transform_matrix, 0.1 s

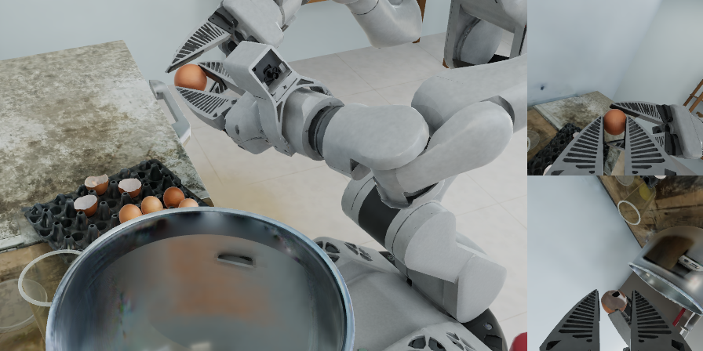R 544 71 386, 90 41 -17, -42 67 -62, 55. L 549 91 394, 12 -98 -18, -88 -19 44, 35. Base. Camera 886 755 805, -44 -66 -61, -83 55 0
right matrix: 0.140 -0.419 0.897 0.544 -0.625 0.665 0.408 0.071 -0.768 -0.618 -0.169 0.386; gripper: 0.055
left matrix: 0.462 -0.878 0.123 0.549 -0.105 -0.191 -0.976 0.091 0.881 0.438 -0.181 0.394; gripper: 0.035
base: 0.000 0.000 0.000

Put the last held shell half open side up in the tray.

right matrix: 0.139 -0.417 0.898 0.546 -0.625 0.666 0.407 0.069 -0.768 -0.618 -0.168 0.386; gripper: 0.051
left gripper: 0.033
